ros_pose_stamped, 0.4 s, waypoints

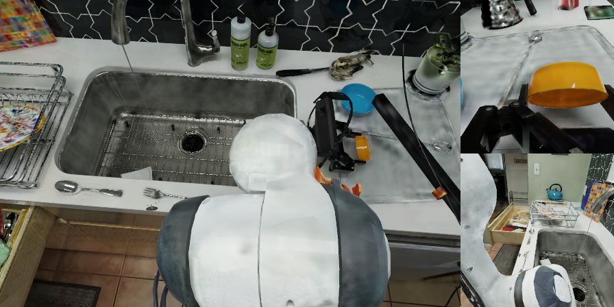R 191 -547 304, -61 -73 -29, -73 67 -14, 77. Camera 134 -13 1012, 36 -32 -88, -67 -74 0
pose: {position: {x: 0.1908, y: -0.5466, z: 0.3038}, orientation: {x: 0.284, y: -0.751, z: 0.292, w: 0.519}}
gripper: {position: 0.0766}

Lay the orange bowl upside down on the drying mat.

pose: {position: {x: 0.1553, y: -0.5792, z: 0.2857}, orientation: {x: 0.355, y: -0.716, z: 0.264, w: 0.540}}
gripper: {position: 0.0363}
